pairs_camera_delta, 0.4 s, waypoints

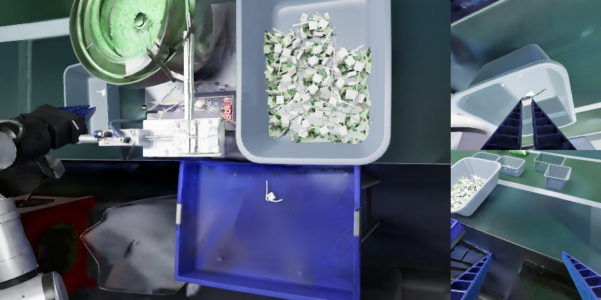R 461 83 509, -4 -72 69, 85 -39 -36, 103. L -293 -87 1018, 42 -32 85, -89 -31 33, 15. Camera 856, -41 -2 -91

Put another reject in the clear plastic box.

L: position x=+12 y=-8 z=+23 rotation rx=-1.5 ry=+1.1 rz=+0.1 grip=-15
